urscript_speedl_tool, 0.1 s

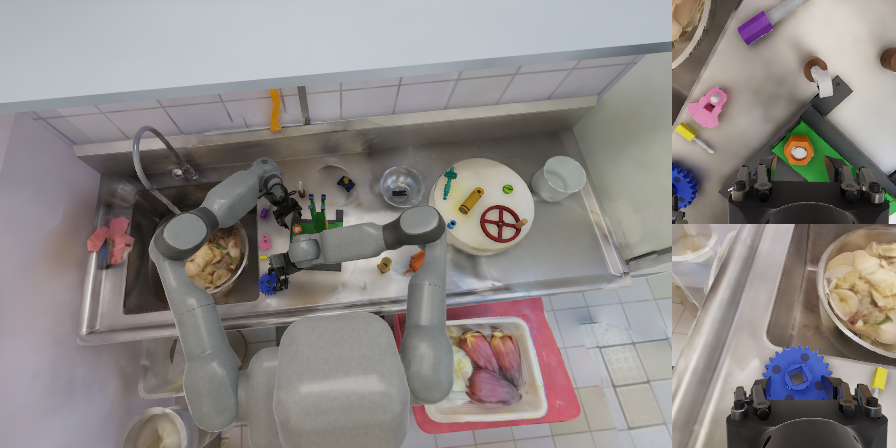R -254 1243 224, -48 86 -16, -32 0 95, 59. L -174 1204 434, 17 97 -20, 74 1 67, 56. Camera 1285, -1 94 34, 100 2 0

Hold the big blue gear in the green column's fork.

speedl(in_tool([0.003, 0.009, 0.041, 0.00, 0.00, 0.00]), a=5) # right
rq_move(95) # right
speedl(in_tool([0.000, 0.000, 0.000, 0.00, 0.00, 0.00]), a=5) # left
rq_move(97) # left
